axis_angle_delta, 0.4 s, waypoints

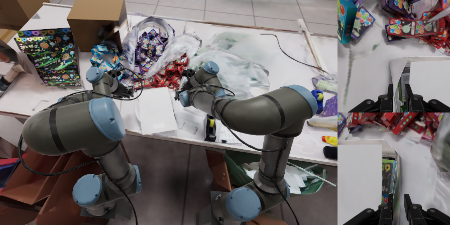R 579 -28 90, 2 49 -87, 37 -82 -44, 21. L 549 254 118, 35 -34 -87, 19 -89 42, 21. Camera -130 -6 1026, 54 2 -84, 8 -100 3

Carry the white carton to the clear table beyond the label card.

right position: 0.1 1.8 -2.9; rotation: 0.93 -0.13 -0.35 0.1; gripper: 2.2
left position: 1.2 -1.3 -3.1; rotation: 0.02 0.00 -1.00 0.6; gripper: 2.2
